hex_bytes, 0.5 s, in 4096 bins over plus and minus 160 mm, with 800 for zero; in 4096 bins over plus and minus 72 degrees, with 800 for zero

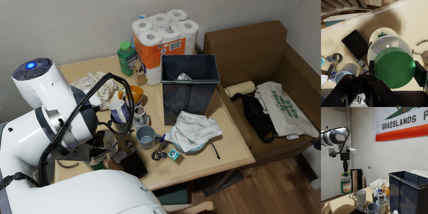R -225 602 262, 1 100 -1, -100 1 7, 60. Camera 919, 0 82 57, 100 0 0

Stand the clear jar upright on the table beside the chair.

7F97FEAB97FF7FA7F9C47
